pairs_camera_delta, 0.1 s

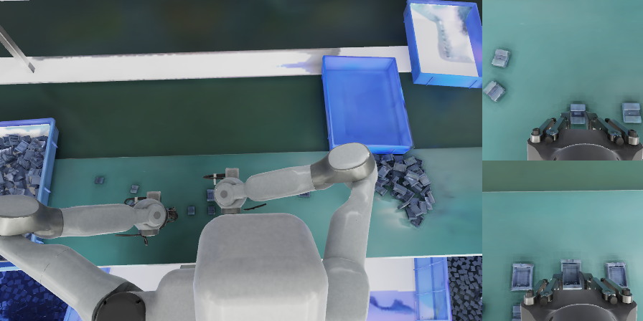R -31 119 1338, -2 7 100, 100 -4 2, 28. L -271 192 1326, -2 8 100, 100 -4 2, 23. Camera 1302, 0 -41 -91

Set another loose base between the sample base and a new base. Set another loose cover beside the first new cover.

R: position x=-4 y=+8 z=+13 rotation rx=-0.5 ry=+0.2 rz=+0.6 grip=-28 | L: rotation rx=+0.0 ry=+0.1 rz=+0.0 grip=-23
